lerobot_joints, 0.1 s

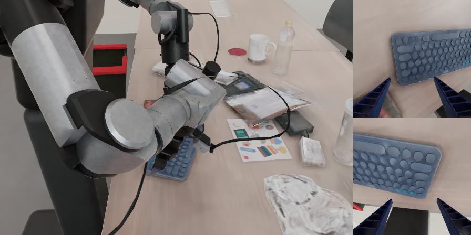R joints -39 -46 52 -108 -74 84 -23, 199 -100 48, -27 25 -93, -19 -96 -21, 85. L joints -34 61 -54 -119 62 60 51, 265 118 54, 7 -39 -92, -36 -87 34, 86. Camera 233 -767 647, 2 82 -57, 100 -4 -1
{"right_j1.pos": -39.4, "right_j2.pos": -45.7, "right_j3.pos": 51.8, "right_j4.pos": -107.7, "right_j5.pos": -73.9, "right_j6.pos": 83.9, "right_j7.pos": -23.0, "right_grip.pos": 83, "left_j1.pos": -34.1, "left_j2.pos": 61.1, "left_j3.pos": -53.8, "left_j4.pos": -119.3, "left_j5.pos": 62.2, "left_j6.pos": 60.0, "left_j7.pos": 50.8, "left_grip.pos": 83}

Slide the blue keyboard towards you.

{"right_j1.pos": -39.1, "right_j2.pos": -45.2, "right_j3.pos": 52.2, "right_j4.pos": -106.6, "right_j5.pos": -73.4, "right_j6.pos": 83.3, "right_j7.pos": -23.7, "right_grip.pos": 82, "left_j1.pos": -33.7, "left_j2.pos": 60.3, "left_j3.pos": -54.3, "left_j4.pos": -118.1, "left_j5.pos": 61.7, "left_j6.pos": 59.4, "left_j7.pos": 51.4, "left_grip.pos": 82}
